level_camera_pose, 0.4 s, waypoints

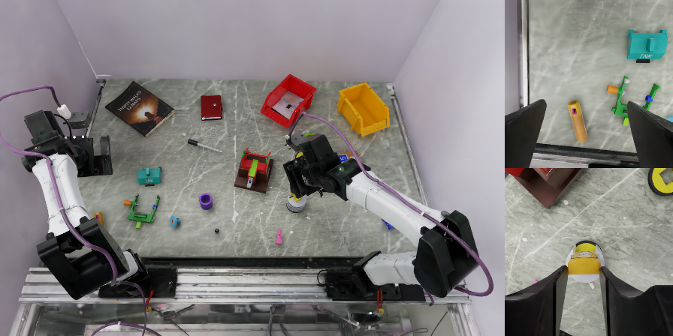R 159 845 457, -32 81 49, 85 1 52, 37. L -405 784 463, -6 82 56, 99 0 11, 90. Camera 953, 3 85 52, 100 -3 0
R540711364468581549585501552037 L399696366494582556599500511090

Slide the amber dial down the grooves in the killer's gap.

R539713365468578553586501551000 L399696366494582557599500510090
